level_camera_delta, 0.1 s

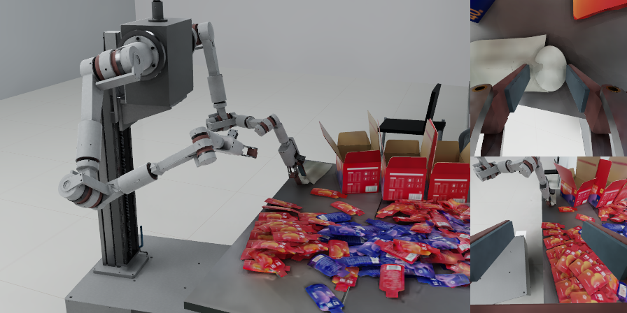R 26 566 1579, 39 46 80, 90 0 -43, 78. L 275 841 2043, 39 88 27, -40 42 -81, 46. Base. Camera 868, 0 34 94, 100 0 0

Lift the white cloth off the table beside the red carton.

R500500500 L501499501500500500454 B500500500
